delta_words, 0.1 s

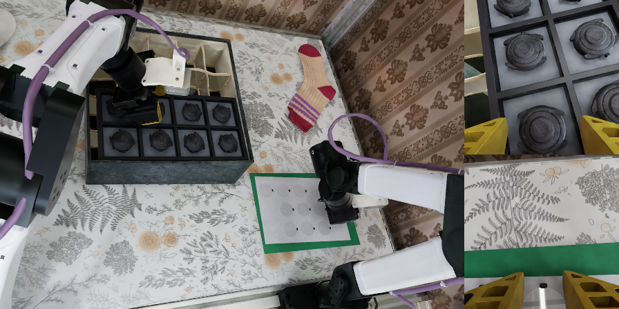R 577 704 305, 70 71 10, 14 0 -99, 26. L 90 599 414, 65 76 1, -1 3 -100, 49. Camera 723, 33 82 46, 93 -38 0

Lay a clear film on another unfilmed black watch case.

R down 3 near 2 tipnear 1 close 1 L left 1 down 10 away 2 ccw 1 close 1
